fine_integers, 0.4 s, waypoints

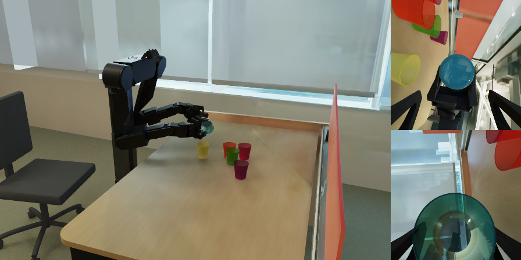R 368 94 189, 57 82 -7, -8 -3 -100, 74. L 311 164 195, 74 -66 -13, 24 7 97, 89. Camera 935 -1673 843, -32 88 -34, 94 34 0
36846,9438,18910,-15686,5351,-4289,7450,31115,16409,19493,14911,8684,4637,8912

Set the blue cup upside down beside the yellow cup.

36707,8828,18492,-15691,5486,-4343,7148,30910,16342,19390,14852,8749,4614,8902
